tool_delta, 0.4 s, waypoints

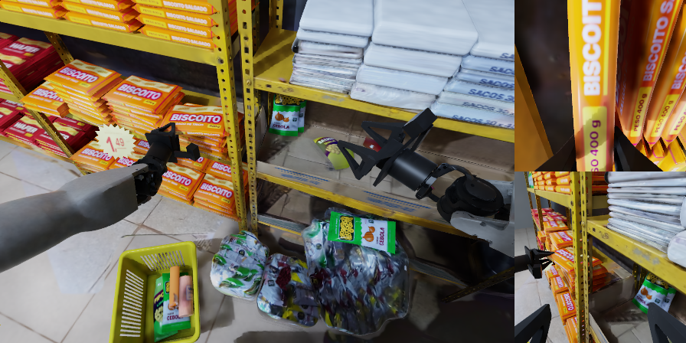R 195 359 358, -67 3 74, 74 0 67, 75. L -250 533 558, 13 8 99, -1 100 -8, 25. Base. Camera 1242, 0 80 60, 100 0 0

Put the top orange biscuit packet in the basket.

R500500500500500500501 L461471479501501500489
